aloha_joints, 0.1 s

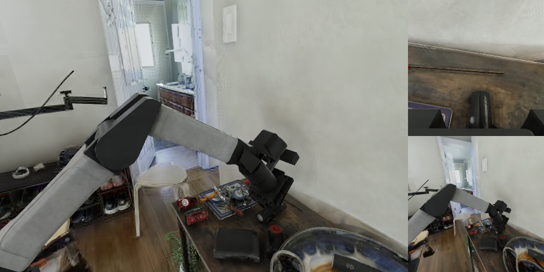R joints 0 142 110 -19 -7 -7, 589 18 26, 63 12 -77, 18 -98 -1, 33. Camera 218 -370 438, 40 86 -33, 90 -44 -6
[0.007, 2.471, 1.922, -0.331, -0.115, -0.131, 0.45]

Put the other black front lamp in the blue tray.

[0.014, 2.444, 2.174, -0.611, -0.062, -0.067, 0.00]
